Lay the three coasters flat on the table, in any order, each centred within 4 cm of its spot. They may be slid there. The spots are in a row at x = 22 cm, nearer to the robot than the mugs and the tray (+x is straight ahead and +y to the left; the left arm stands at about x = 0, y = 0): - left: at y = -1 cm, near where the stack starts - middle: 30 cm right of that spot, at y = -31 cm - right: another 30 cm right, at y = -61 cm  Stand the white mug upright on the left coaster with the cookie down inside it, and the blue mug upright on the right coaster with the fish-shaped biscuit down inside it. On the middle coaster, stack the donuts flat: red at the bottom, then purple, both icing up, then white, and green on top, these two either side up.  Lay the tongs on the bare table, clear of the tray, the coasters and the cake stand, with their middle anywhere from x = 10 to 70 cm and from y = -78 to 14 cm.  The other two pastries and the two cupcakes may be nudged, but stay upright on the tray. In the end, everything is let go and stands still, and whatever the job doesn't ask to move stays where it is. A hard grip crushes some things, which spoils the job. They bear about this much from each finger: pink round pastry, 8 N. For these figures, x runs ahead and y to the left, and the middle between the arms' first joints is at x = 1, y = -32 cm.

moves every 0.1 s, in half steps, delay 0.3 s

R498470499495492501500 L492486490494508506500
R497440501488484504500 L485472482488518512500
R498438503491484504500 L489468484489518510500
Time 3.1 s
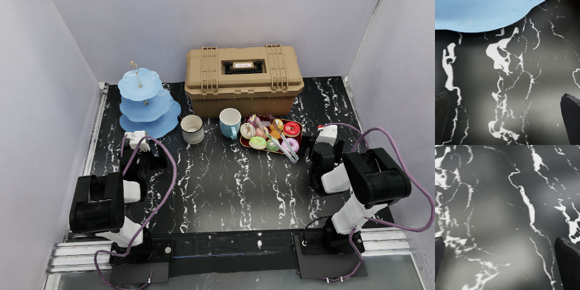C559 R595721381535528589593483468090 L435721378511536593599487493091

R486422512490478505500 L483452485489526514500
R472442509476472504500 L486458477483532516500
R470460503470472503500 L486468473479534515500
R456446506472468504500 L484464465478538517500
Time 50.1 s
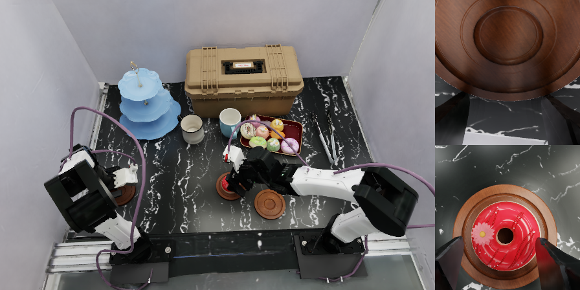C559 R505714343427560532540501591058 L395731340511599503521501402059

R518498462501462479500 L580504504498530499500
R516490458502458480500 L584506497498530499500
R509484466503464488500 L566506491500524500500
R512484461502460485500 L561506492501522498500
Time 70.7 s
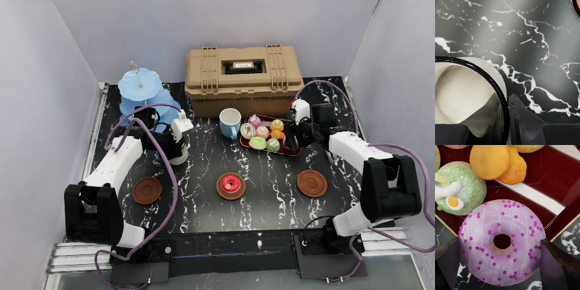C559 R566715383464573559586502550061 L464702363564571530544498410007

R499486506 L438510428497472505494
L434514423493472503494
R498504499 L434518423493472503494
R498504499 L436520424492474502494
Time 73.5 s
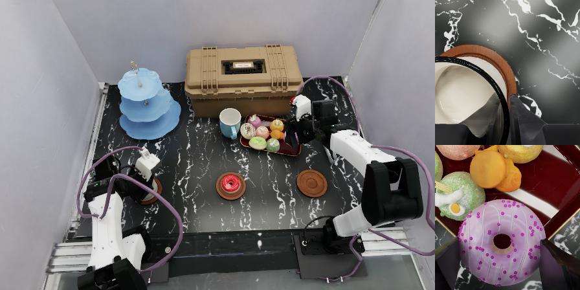C559 R565710384465571561587500550061 L440710336548572551573500431007

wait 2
L500500500498498499526
L500500500498498499526
R475498483502496501490 L499500497498498499523
R450496467502494501490 L501506491494498499500
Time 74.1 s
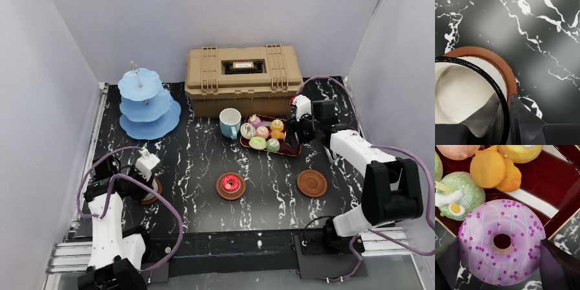C559 R565710384465571561587500550061 L440710337548571551572501431008

R447496464502494501490 L500508488491498499500
R444494454502496501490 L500490488491498499500
R449490453502498501490 L502472489491498499500
R441490446502498501490 L501454491493498500500
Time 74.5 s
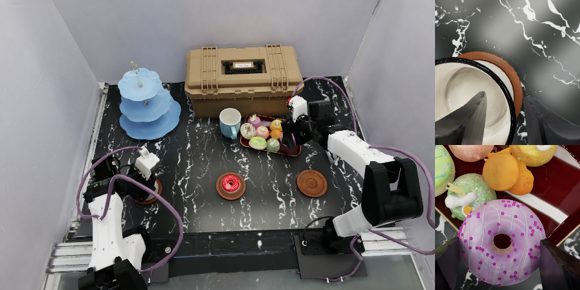C559 R560710382462571559585501553060 L440709338548569554572503431031

R454492456 L499456495
R457496455502500501490 L502452497494498499500
R458498454500502500490 L505448496491498499500
R445500444501500498490 L506432501491498499500
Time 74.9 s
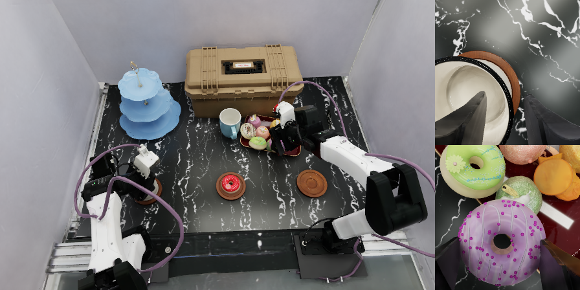C559 R549709376458571557581501558060 L440705338548569553572503431031

R457496455 L504448500491498499500
R460496457502502501490 L507462497489498498500
R462496458500504500490 L507472497488496497500
R448498450500502500490 L508464502489496498500
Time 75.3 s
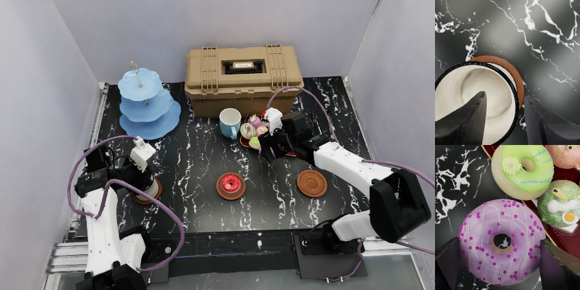C559 R539708369455571555578501563060 L440696340548569554572504431031

R460496457 L505468503493496500500
R463494461503502499490 L501482498492494502500
R461492465503504499490 L497498493492494502500
R447490456503502499490 L497502493492494502500
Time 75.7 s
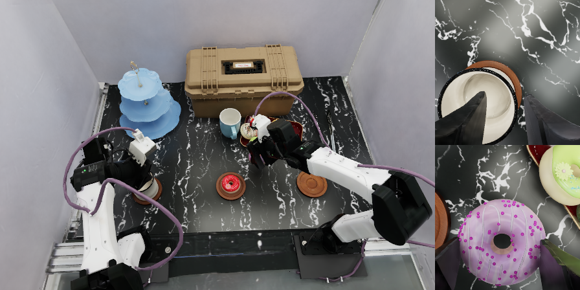C559 R529708362452571552575502566060 L441690341550569553571502430031

R456490464 L493500496493494503500
R457488471502502501490 L495500497493494503500
R454490475501504498490 L495500497493496503500
R445494467501502498490 L496500500496498502500
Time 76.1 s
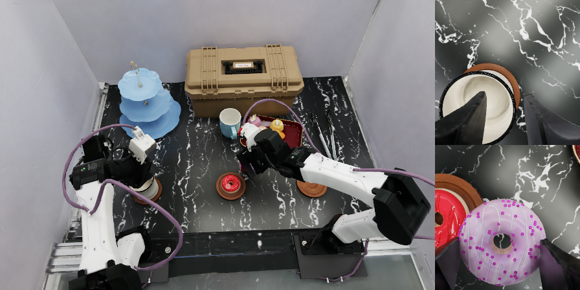C559 R520708354450571550572502569060 L442689341550569553572501430031

R455494470
R470510480501504498490
R482520491501508498490
R483526494502506497490
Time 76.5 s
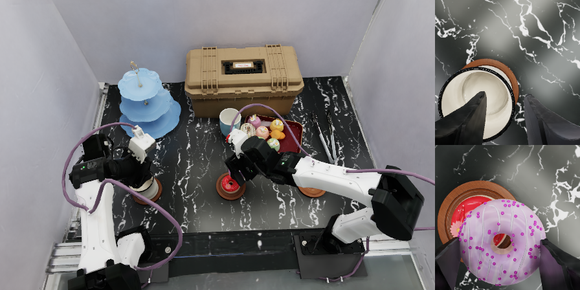C559 R510707348448570548569502572060 L441689340549570552573500431031

R478524494
R486514501506506501490
R493512508505506503490
R501512510505508503490
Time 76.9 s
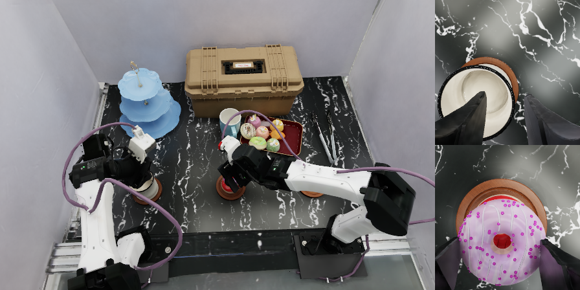C559 R506710344449572547569502573060 L441689340548571551573500432031

R505520510503506502490
R512528507503506499490
R513534506502506497490
R513534506502506497490
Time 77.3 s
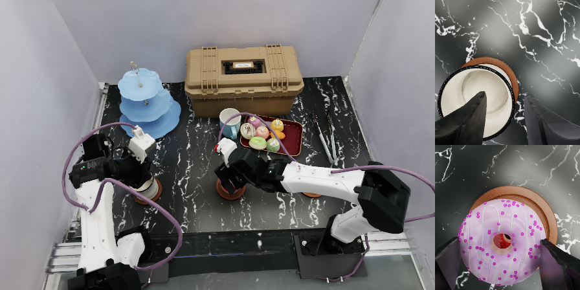C559 R503711344447570548568502573060 L441689340548571551573500432031

R512526507502506497490
R513520506504506498490
R513514506503506499490
R514514504503506499490
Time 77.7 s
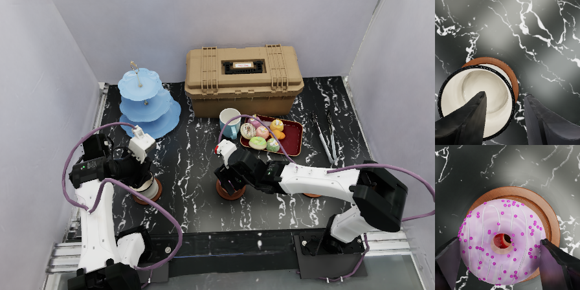C559 R503714344447570548568502573060 L441689340548571551573500432031

R514514504502506497490
R514512504502506497490
R514510504
R511508502
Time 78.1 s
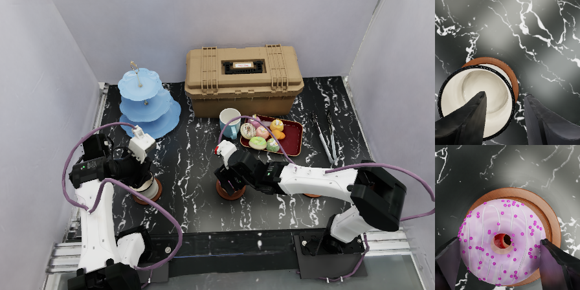C559 R503715344447570548569502573060 L441689340548571551573500432031

R506502501
hold
R499496502
R499496502
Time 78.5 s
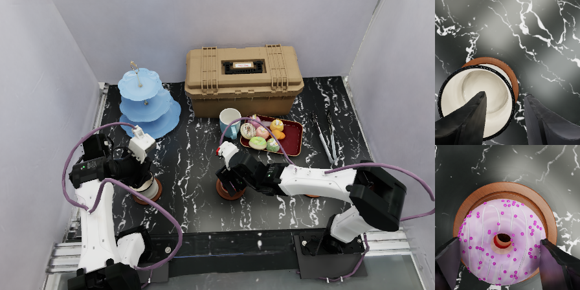C559 R505716345449571549570501571060 L441689340548571551573500432031

R497496501
R499496502
R499496502
R499496502
R497496501
R498496499
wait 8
R499496502499500502526
R498498499499500502526
R498498499499498502523
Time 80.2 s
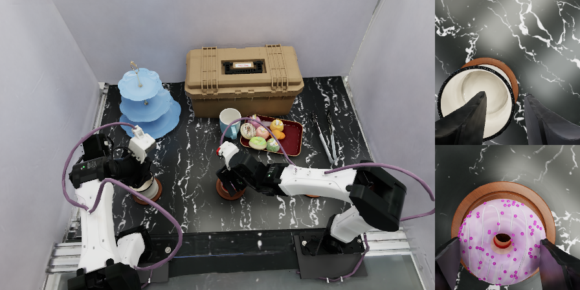C559 R505716345450571550571500571060 L441689340549571551573500431031

R497498498
hold
R497498498
R497498498
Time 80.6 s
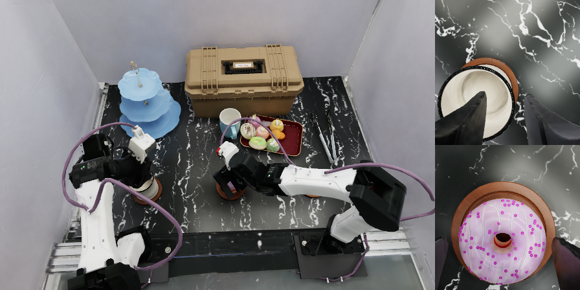C559 R505716345450571550571500571085 L441689340549571551573500431031

R498468499
R498438499
R498418527503504502460
R497410555506510501460
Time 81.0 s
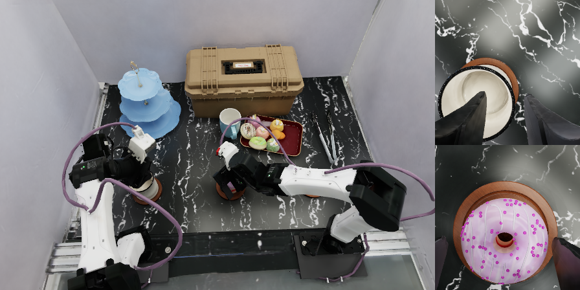C559 R505716344449571549570501571085 L441689340549571551573500431031

R505444578504514498460
R511480586501516494486
R510510588499516490491
R508530561497510486500
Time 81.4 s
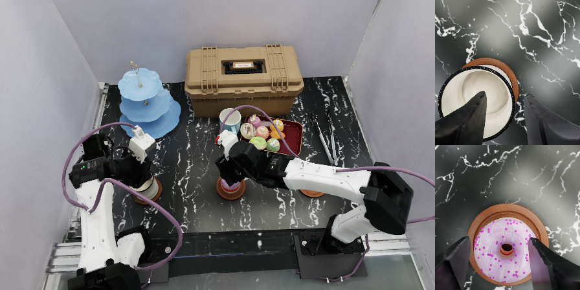C559 R502702349446565553572503570045 L441689340549571551573500431031

R502524562499510490500
R498512569501510494500
R496502588505514496500
R498508573503510495500
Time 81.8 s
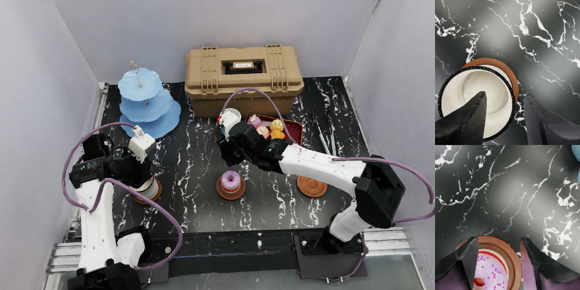C559 R503698362450564559578503563034 L441689340549571551573500431031

R498510573503510495500
R496508577505512496500
R494502595505516499500
R498508576504512498500
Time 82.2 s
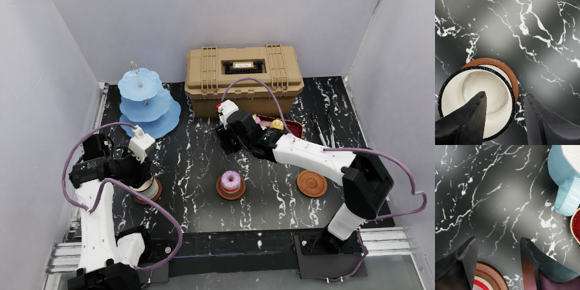C559 R502697373454562563581502558034 L441689340549571551573500431031

R501508575505514496500
R500508570505514496500
R497504575505514496500
R504512570503514495500
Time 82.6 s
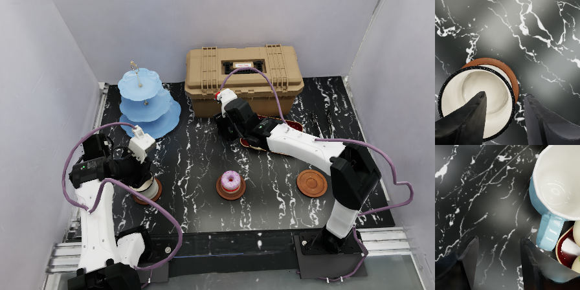C559 R501695384456560567585503553034 L441689340549571551573500431031

R508518556501512494500
R510522546500512493500
R507524539500510493500
R507524535500510493500
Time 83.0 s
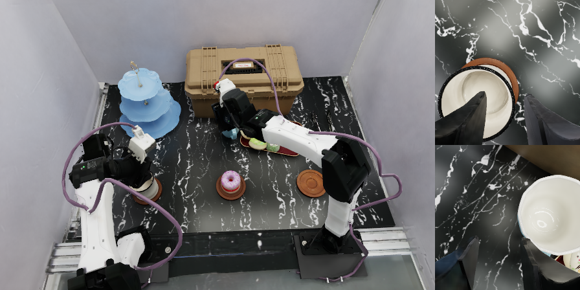C559 R499692393458557571587503550034 L441689340549571551573500431031

R511526532498510492500
R511526532498510492500
R511524532497510493500
R509526531497510493500
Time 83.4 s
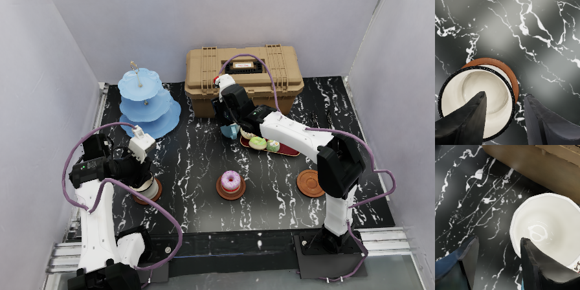C559 R499691398459555572588503548034 L441689340549571551573500431031

R511528525495508492500
R510530518495508492500
R512532512495508492500
R513532510495506492500
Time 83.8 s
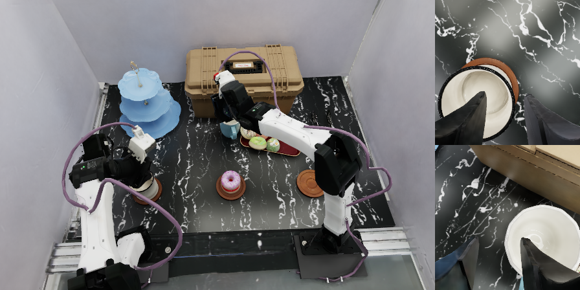C559 R499690401460554574589503546034 L441689340549571551573500431031

R513532510495506492500
R511532509495506492500
R511530509495506492500
R508522507497504493500
R504508505
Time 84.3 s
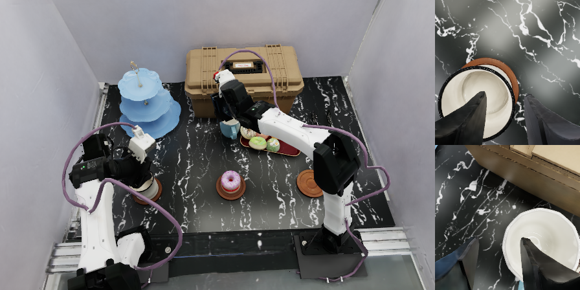C559 R499691402461555574589502545034 L441689340549571551573500431031

R501494503
R499490502
R497492501
R498494499
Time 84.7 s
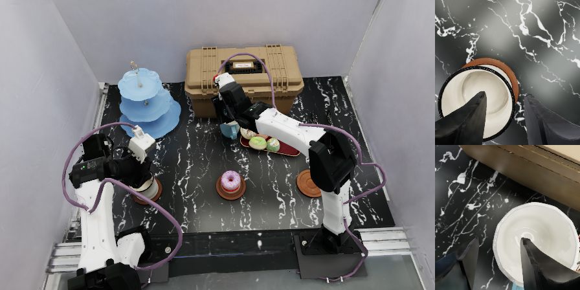C559 R500695403465558573590500543034 L441689340549571551573500431031

R498494499
R498496499
R498496499
R498496499
R498496499
R498496499
R498496499
R498496499
R498496499
R498496499
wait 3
R496502507501510503500
R493506512501522503500
R488516521501534503500
R483532527499544502500
R486566515494536499500
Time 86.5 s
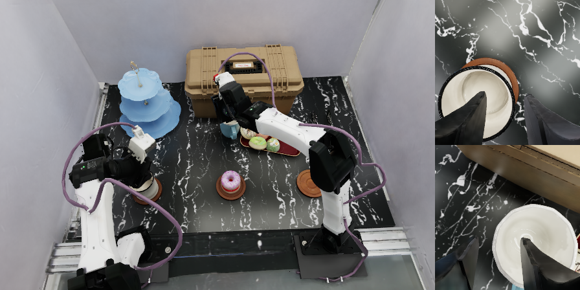C559 R500694403466557574591500542034 L441689340549571551573500431031

R500586504490526494500
R511586497491516492500
R513570498492512493500
R509568496494508494500
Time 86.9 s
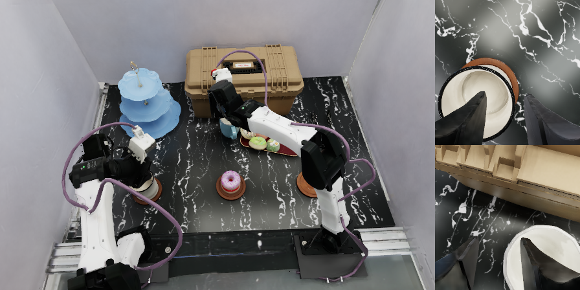C559 R497694408475553581596503528034 L441689340549571551573500431031

R507568497493506496500
R506570494493504496500
R504572493493504496500
R505570496494504494500
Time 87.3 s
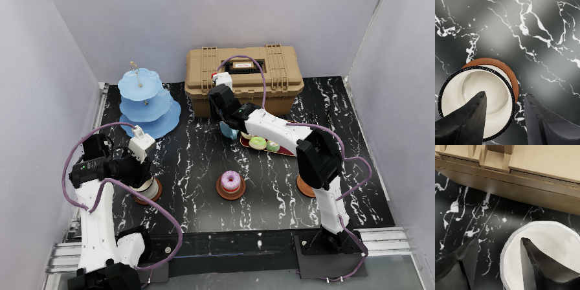C559 R498698408479554581597502524034 L441689340549571551573500431031

R505568496494504494500
R503562495494504494500
R504556493492504493500
R504550493492504493500
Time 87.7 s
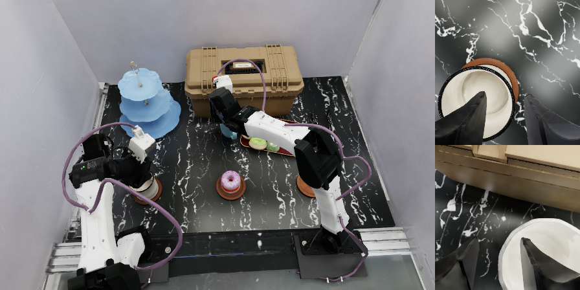C559 R498701408479554581597502523034 L441689340549571551573500431031

R504548493491502495500
R504548493493502496500
R504546493493502496500
R504544493494502494500
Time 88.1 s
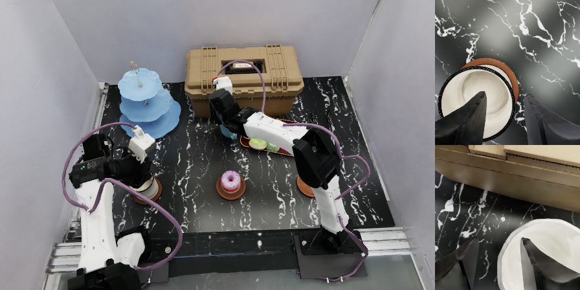C559 R498702408480554582597502523034 L441689340549571551573500431031

R504534493494502494500
R503516495
hold
R501494498
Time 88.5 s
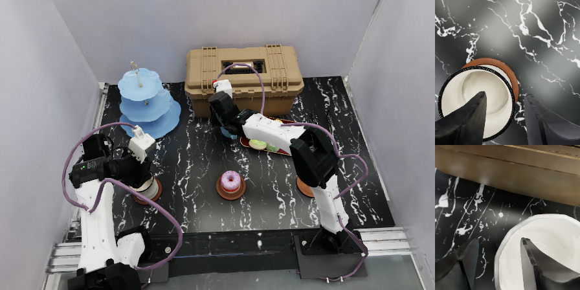C559 R498707408481557580598501522034 L441689340549571551573500431032

R501494498
R501494498
R501494498
R501496498
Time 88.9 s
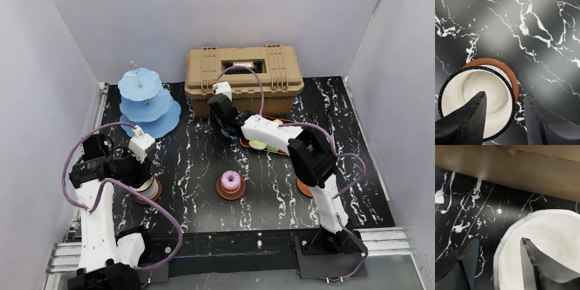C559 R498709407482557580598500521034 L441689340549571551573500431032

R501496498
R501496498
R501496498
R501496498
R500494500
R500494500
R500494500
R499492502
R499494502
R499494502
R499494502502500501465
R499494502502500501465
R499494502501500503478
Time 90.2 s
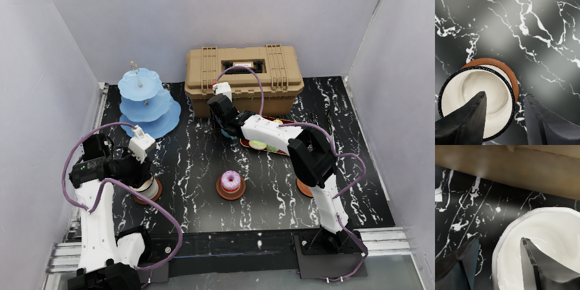C559 R499709407483558580598500521034 L441689340549571551573500431032

R500496500502498501490
R500496500502500501490
R500496500502500501490
R495474501
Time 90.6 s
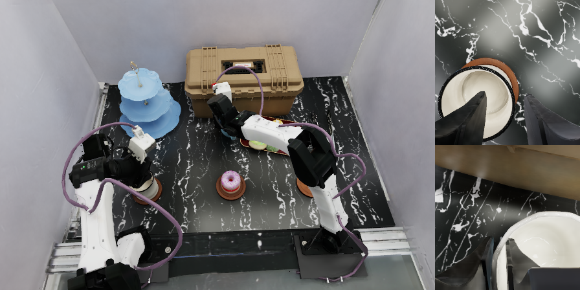C559 R498709407483558580598500521011 L441689340549571551573500431032

R488452500
R481420500
R471388501
R463366508508500507490
R463370511509500508490
R477418507504502505490
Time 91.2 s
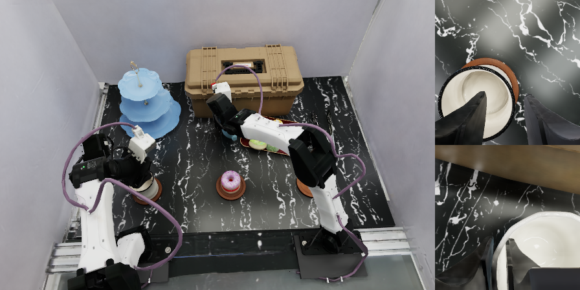C559 R499707406484561578598498521011 L441689340549571551573500431032

R492464505
R499498506
R498508508
R493502512
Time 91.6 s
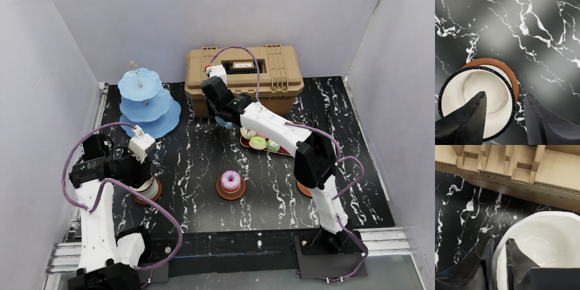C559 R494689406480557580597502523011 L441689340549571551573500431032

R488492516508502502490
R488486516509502505490
R491482515509502505490
R492478514509502505490
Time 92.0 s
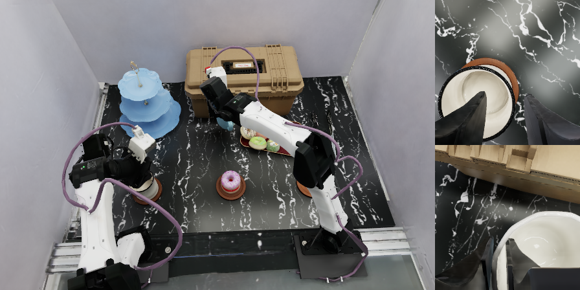C559 R495691405483561578597499522011 L441689340549571551573500431032

R494480510507502504490
R496488507
hold
R501506498
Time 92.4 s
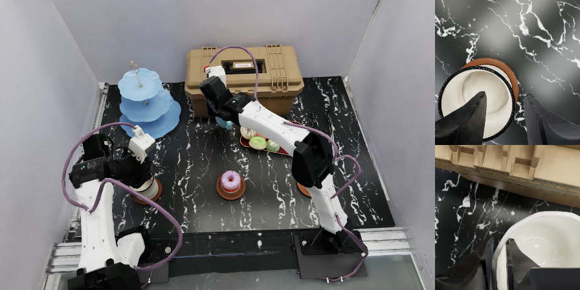C559 R494690406482559579598500522011 L441689340549571551573500431032

R499508497
R499506497
R499506497
R501504498
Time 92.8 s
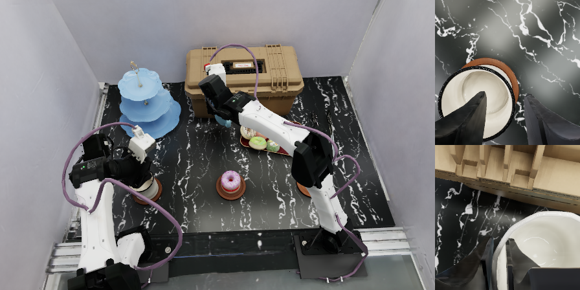C559 R493688407482557580598501521011 L441689340549571551573500431032

R501504498
hold
hold
hold
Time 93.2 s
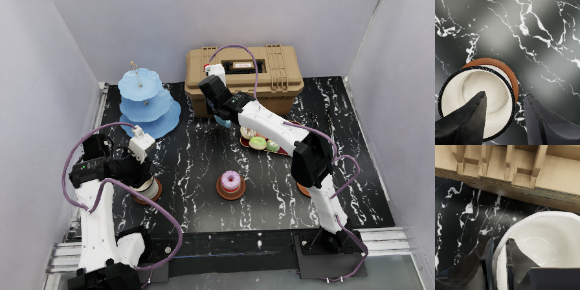C559 R493689407482557580598501521011 L441689340549571551573500431032

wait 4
R526494481 L528504512500500500517
R548486463 L553508525500502500517
R553484459 L554510526500500500512
R563452454504498505490 L553518532497492501500
R558420458512498512490 L549526539497486501500
R567416451513498513490 L563528547497488501500
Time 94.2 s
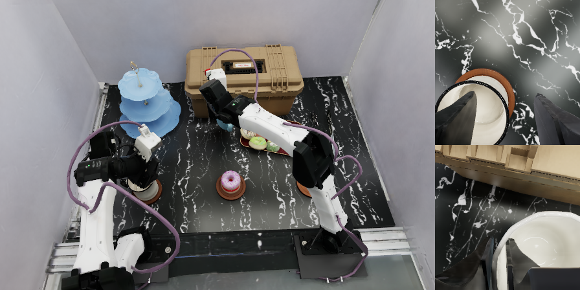C559 R496695404485561578598498521011 L448688342552570549568500427048

R551426465512498512490 L543524540497488501500
R555446468509498508490 L540522545499484502500
R558464465508496507490 L545520548502484501500
R573480453502496504490 L562522552503488502500
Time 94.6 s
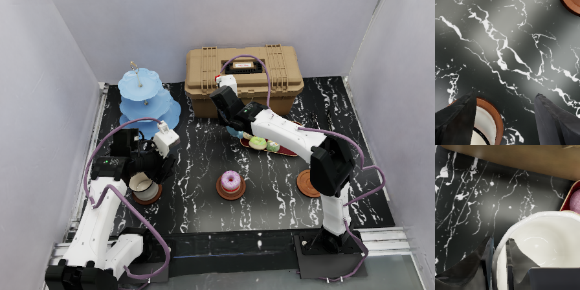C559 R505691396485561578598498521011 L459690345555570546565499424048

R558476462502496504490 L547518542503488502500
R554470465506496506490 L544514547503486502500
R553474462508494507490 L550510553506486501500
R566490449504494505490 L565510558507490500500
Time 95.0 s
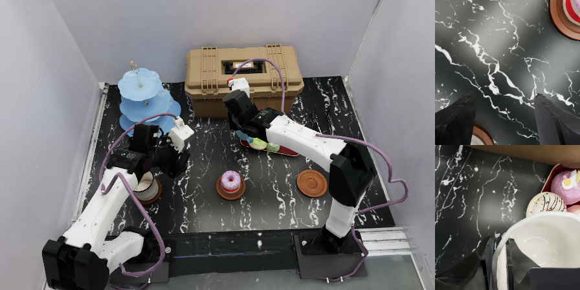C559 R513690390485560578598498520011 L469693350555571544564498423048

R554490460503494502490 L553498551508490498500
R551488465504494505490 L554486558514488497500
R551492463506494506490 L561482562514490497500
R562506451504494505490 L576488567514492497500
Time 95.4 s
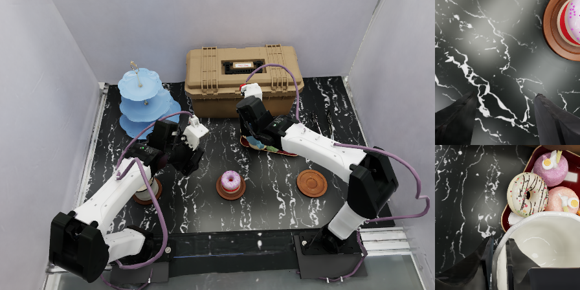C559 R522689384485560579598499520011 L478699353554574541564496423048

R550502460503494502490 L559492554511492497500
R547500465505494503490 L557492553511490497500
R547502465504494505490 L559488557511490497500
R561516453502494504490 L576488564512492496500
